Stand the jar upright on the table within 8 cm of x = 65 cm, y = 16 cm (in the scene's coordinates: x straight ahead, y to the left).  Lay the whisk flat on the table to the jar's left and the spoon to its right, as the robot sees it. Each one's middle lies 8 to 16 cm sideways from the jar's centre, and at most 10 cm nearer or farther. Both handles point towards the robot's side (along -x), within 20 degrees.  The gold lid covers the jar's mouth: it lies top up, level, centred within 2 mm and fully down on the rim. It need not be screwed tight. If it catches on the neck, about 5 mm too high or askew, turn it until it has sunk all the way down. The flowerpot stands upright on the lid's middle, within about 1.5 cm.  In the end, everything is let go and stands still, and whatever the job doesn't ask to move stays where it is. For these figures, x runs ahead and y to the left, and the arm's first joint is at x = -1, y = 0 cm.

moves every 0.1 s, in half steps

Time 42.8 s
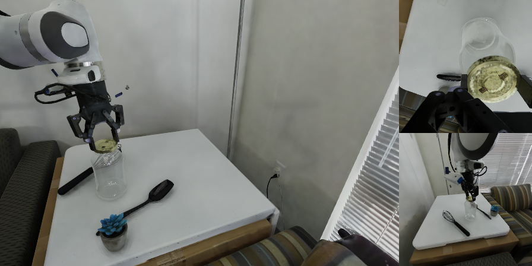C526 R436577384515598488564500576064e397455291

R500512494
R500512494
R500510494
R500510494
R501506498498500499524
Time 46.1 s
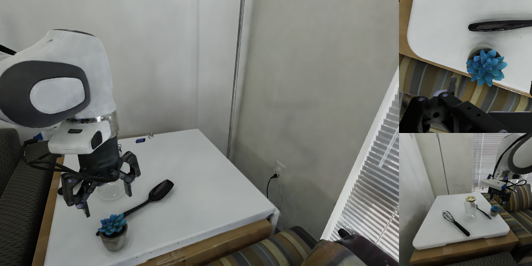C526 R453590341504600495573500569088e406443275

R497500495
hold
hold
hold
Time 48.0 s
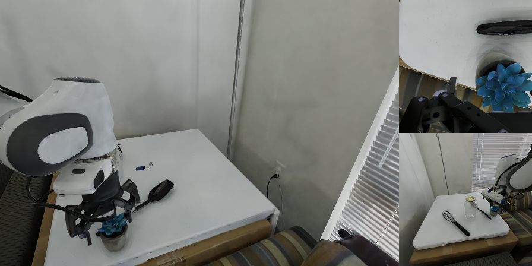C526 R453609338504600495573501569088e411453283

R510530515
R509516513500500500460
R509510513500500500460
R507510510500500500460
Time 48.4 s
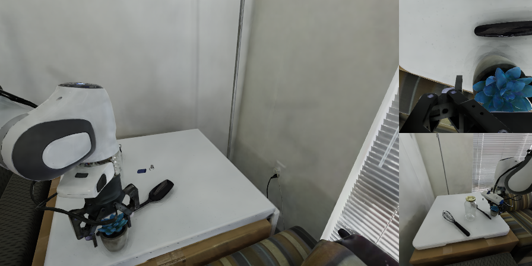C526 R453610339504600496573500569070e412454285

R505512510500500500460
R502486507500500500460
R500458506500500500460
R493408525499500502460
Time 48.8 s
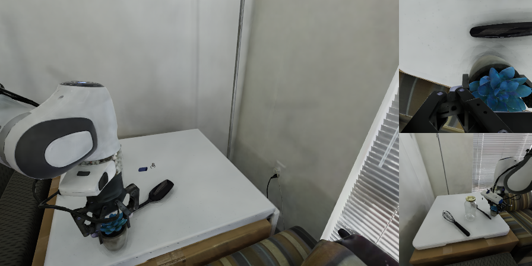C526 R454609341504600496573499569061e411453284

R484362541499498502460
R472318552497496503490
R465292557497494503490
R454292566497492503490
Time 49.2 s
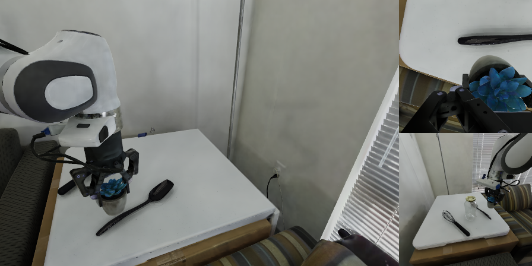C526 R452587350503600498571499570061e406445277

R449304575497490503490
R440340601496488501490
R435374625494488498490
R437418638494492498490
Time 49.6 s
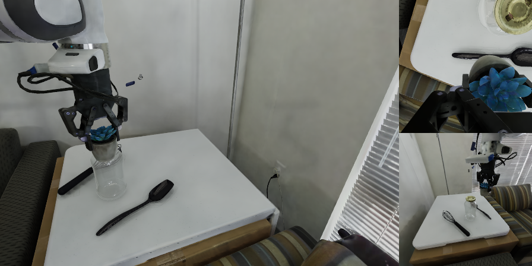C526 R443562366503600499565499576061e399439272

R443450640494496498490
R464488610493500496490e487552575
R483514582493502496490e492552571
R499542548493504496490
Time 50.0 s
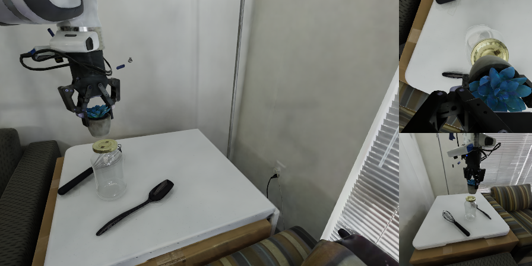C526 R435558383503600499562499578061e398444279

R508556523492506498490
R512542508492506498490
R513522506495506496490
R510502507499506496490
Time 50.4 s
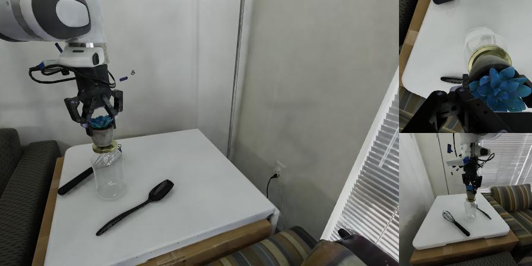C526 R436565384502600496562501578061e399448284

R507492506499506496490
R507490506499506496490
R505492504499506496490
R504494501
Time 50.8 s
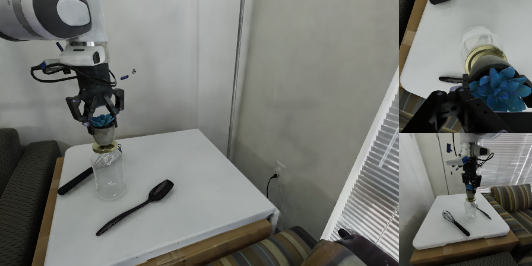C526 R436565385504600497563500577061e398448284

hold
hold
hold
R501500496
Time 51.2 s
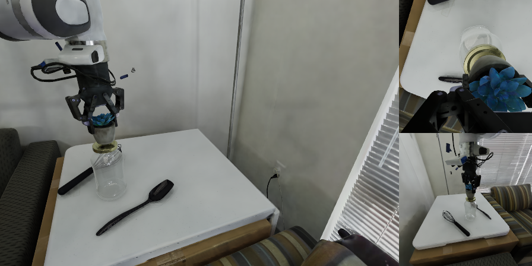C526 R436564385504600497564500576061e398448285

R501500496
hold
hold
hold
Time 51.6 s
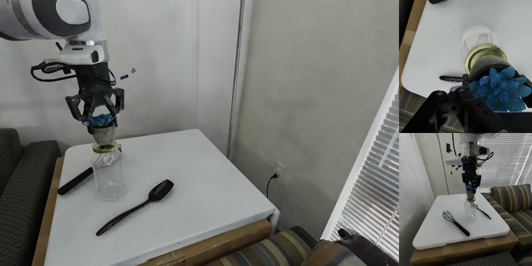C526 R436564384504600496565500576061e398448285

hold
R501504504502498499490
R502510507
R504516507
R504522509505498497490
R504520509
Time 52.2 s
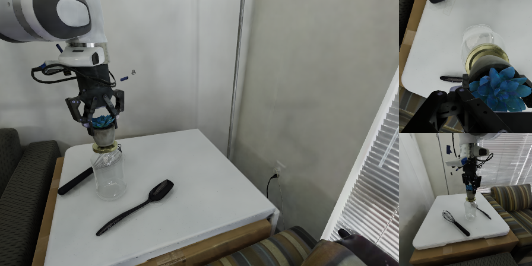C526 R436566384504600496565501576061e398449285

R504514509505498497490
R504510509505498497527
R504506509505498497527
R504504509505498497527
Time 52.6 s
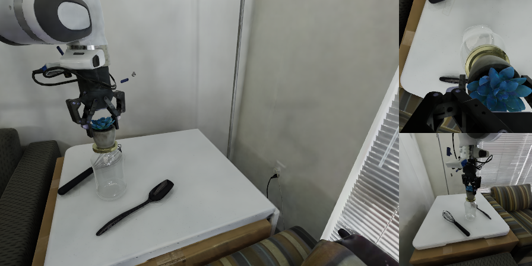C526 R436567385504600496564500576073e398449285

R504504509505498497520
R500480506504500499510
R499456502
R496414499
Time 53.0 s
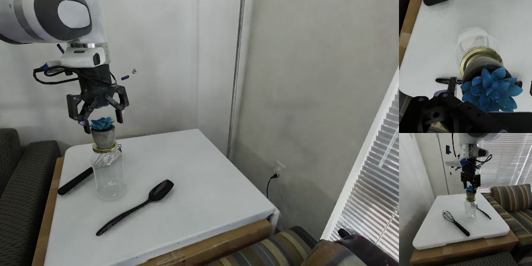C526 R437564387505600499564498576088e398448285

R493378496
R489374488
R487384486
R488426482
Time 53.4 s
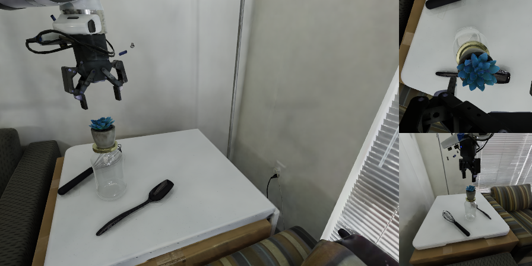C526 R437548388506600501564496576088e396444280

R490464483
R492490483494500500500
R492500483494500500500
R494500484
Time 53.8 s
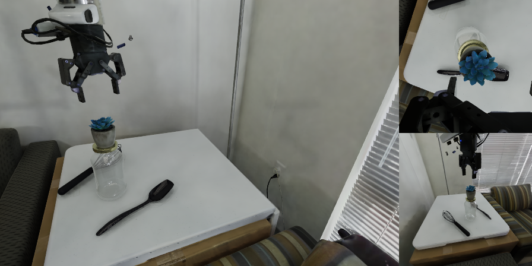C526 R436545388506600500564496577088e396443279

R494500484
R498500487
R499498489
R500498494
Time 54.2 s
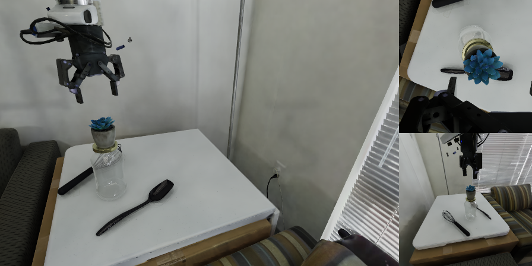C526 R436545386505600498564498577088e396443279

R499496496
R499496498
R499496498
R499496498
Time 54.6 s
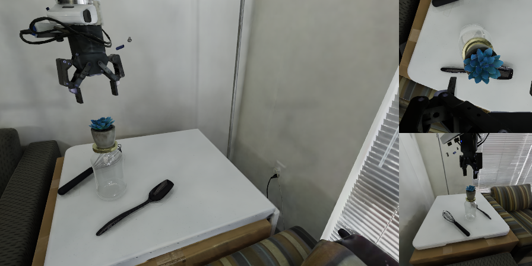C526 R436545386506600498564498576088e395443279

hold
hold
hold
hold
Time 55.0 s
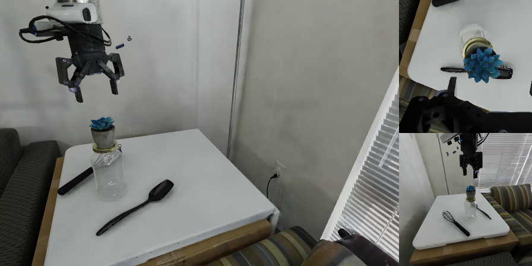C526 R436545386506600498564498576088e395442279

hold
hold
hold
hold
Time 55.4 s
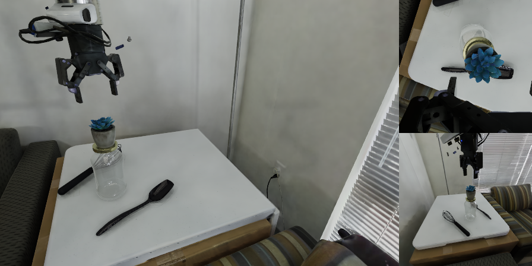C526 R436545386506600498564498576088e395442279

hold
hold
hold
hold
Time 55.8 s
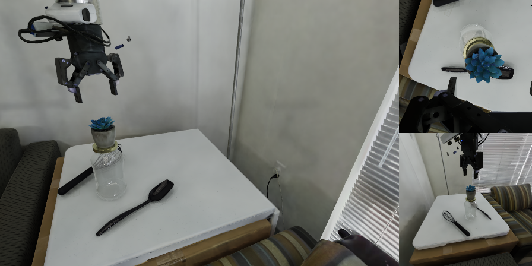C526 R436545386506600498564498576088e395442279

hold
hold
hold
hold
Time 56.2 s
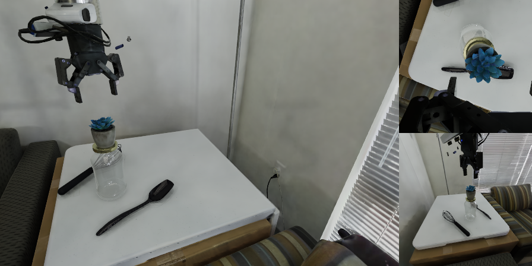C526 R436545386506600498564498576088e395442279

done
